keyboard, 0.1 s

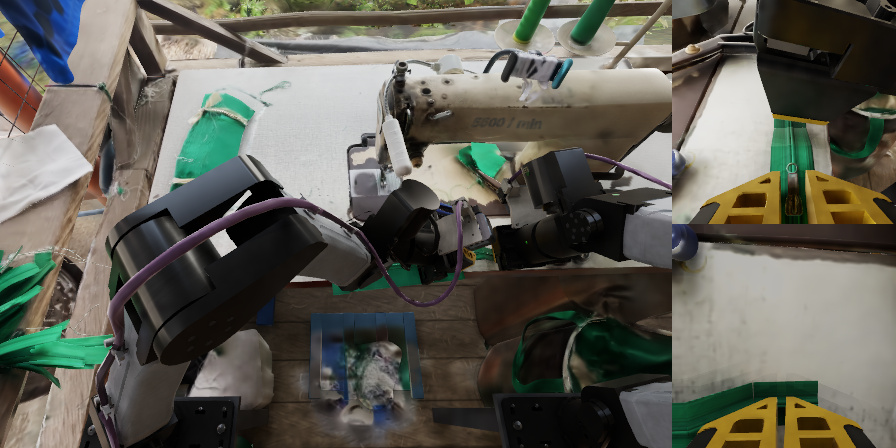R 287 551 237, -2 96 27, 100 -1 10, 0. L 217 534 230, 90 43 10, 11 0 -99, 8. Camera 566, 0 88 47, 100 0 0

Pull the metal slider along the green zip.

R> r1 w1 L> a10 s2 x2
